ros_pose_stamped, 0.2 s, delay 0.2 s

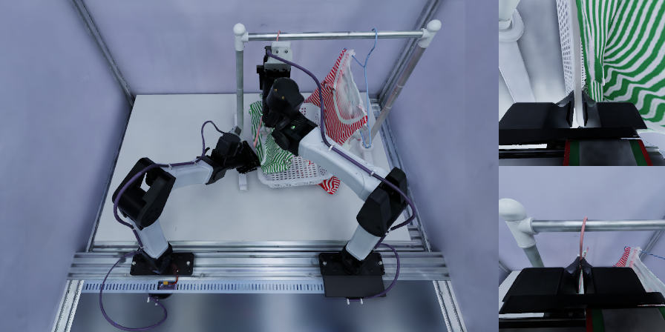R 441 -52 459, 98 -4 21, -5 -100 3, 4. L 337 -17 100, 53 -63 -56, 1 -66 75, 14. Camera -175 3 951, 51 2 -86, 0 -100 -2
right_pose: {position: {x: 0.4406, y: -0.0516, z: 0.4585}, orientation: {x: 0.629, y: -0.002, z: 0.777, w: 0.028}}
right_gripper: {position: 0.0038}
left_pose: {position: {x: 0.3370, y: -0.0170, z: 0.0999}, orientation: {x: 0.876, y: 0.119, z: 0.250, w: 0.395}}
left_gripper: {position: 0.0138}

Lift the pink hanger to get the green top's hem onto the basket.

right_pose: {position: {x: 0.4399, y: -0.0561, z: 0.4576}, orientation: {x: 0.629, y: -0.017, z: 0.776, w: 0.033}}
right_gripper: {position: 0.0000}
left_pose: {position: {x: 0.3360, y: -0.0179, z: 0.1001}, orientation: {x: 0.876, y: 0.117, z: 0.247, w: 0.397}}
left_gripper: {position: 0.0000}
